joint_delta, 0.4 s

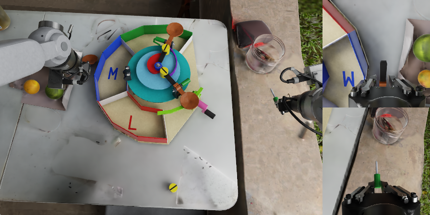R joints -75 -48 19 115 125 -27 1, 454 -373 127, 40 3 -92, 24 -97 8, 14. L joints 113 61 -52 -91 21 -31 19, 573 260 45, 26 -1 -96, 3 100 0, 26. Camera 122 -27 896, 37 1 -93, 4 -100 0

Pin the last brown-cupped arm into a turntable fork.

R500500500500500500500486 L498504505501499501497497
